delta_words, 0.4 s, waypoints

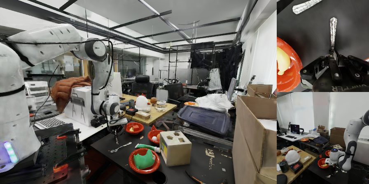R -186 532 823, 1 100 0, -93 1 -36, 10. Camera 548, 0 20 98, 100 0 0

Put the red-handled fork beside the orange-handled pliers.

R left 1 up 2 near 2 tipaway 0 close 10
